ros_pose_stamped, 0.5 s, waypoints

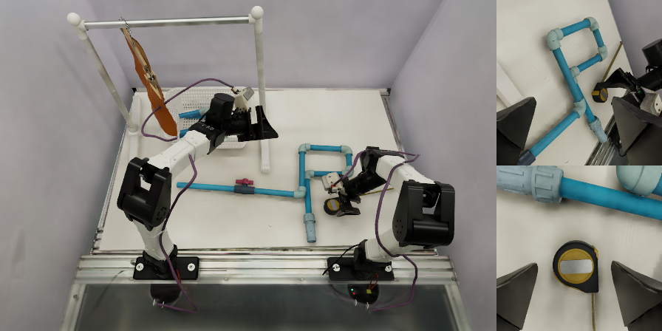R 207 -244 56, -13 64 -76, 98 18 -2, 82. L 385 -7 203, 40 -81 -42, -41 -57 71, 84. Camera -164 49 967, 49 0 -87, 0 -100 0
right_pose: {position: {x: 0.2070, y: -0.2441, z: 0.0560}, orientation: {x: -0.602, y: -0.720, z: -0.215, w: 0.271}}
right_gripper: {position: 0.0824}
left_pose: {position: {x: 0.3851, y: -0.0072, z: 0.2031}, orientation: {x: 0.838, y: -0.089, z: 0.287, w: 0.455}}
left_gripper: {position: 0.0841}

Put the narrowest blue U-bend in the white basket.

right_pose: {position: {x: 0.2087, y: -0.2432, z: 0.0226}, orientation: {x: -0.600, y: -0.724, z: -0.212, w: 0.267}}
left_gripper: {position: 0.0845}
